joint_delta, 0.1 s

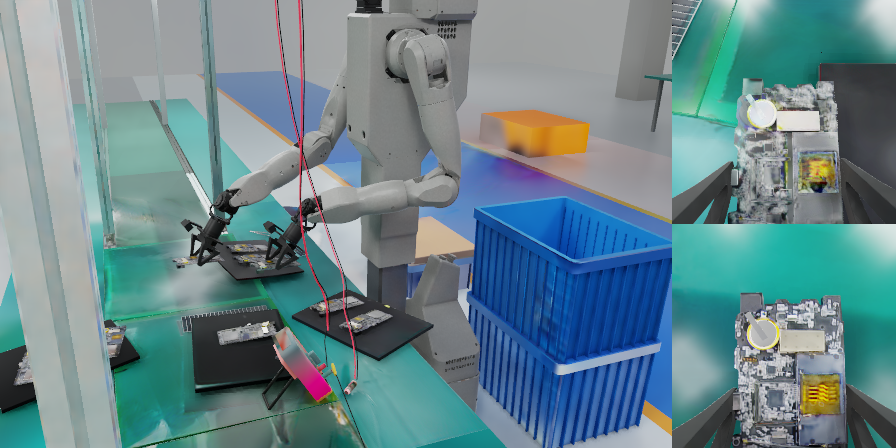R joints -28 2 32 50 -32 -38 -23, 720 24 91, 56 7 -82, 13 -99 0, 71. L joints -12 8 -18 -96 28 34 -32, 491 139 87, 66 8 -75, 13 -99 1, 71. Torso joints -135. Base. Camera 995 1926 895, -35 -87 -34, -93 38 0

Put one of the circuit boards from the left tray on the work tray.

R500500500500500500500493 L500500500500500500500493 B502491500
